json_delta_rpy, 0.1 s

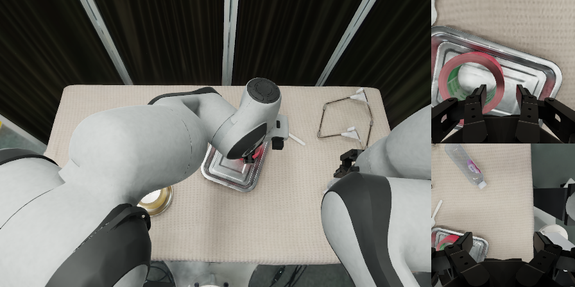R 326 -254 308, -1 0 -100, -100 3 1, 85. L 507 -81 77, -2 0 -100, -100 0 2, 42. Camera 191 -6 873, 39 3 -92, 6 -100 0

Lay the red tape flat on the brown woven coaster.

{}
